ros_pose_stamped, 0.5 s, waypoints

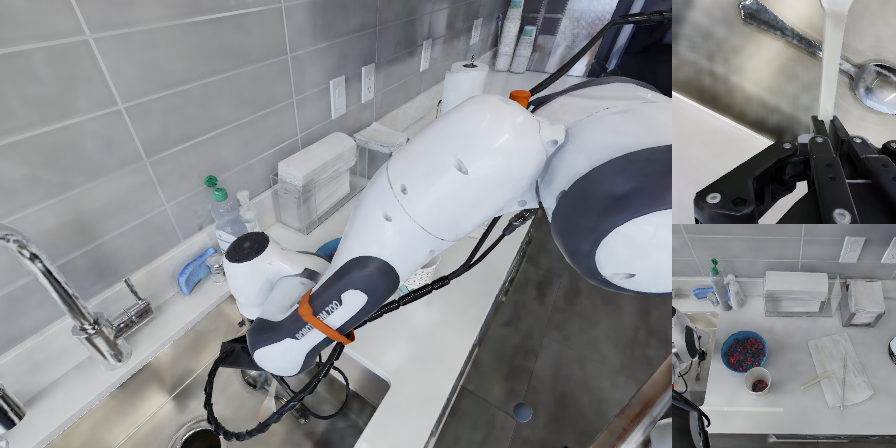R 539 440 -80, 2 -1 -100, 64 77 0, 8. Camera 156 507 584, 67 -39 -63, -53 -85 -4
pose: {position: {x: 0.5393, y: 0.4398, z: -0.0800}, orientation: {x: 0.339, y: 0.941, z: -0.003, w: 0.013}}
gripper: {position: 0.0084}

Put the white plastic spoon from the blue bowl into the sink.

pose: {position: {x: 0.5411, y: 0.4407, z: -0.1306}, orientation: {x: 0.336, y: 0.942, z: -0.001, w: 0.000}}
gripper: {position: 0.0002}
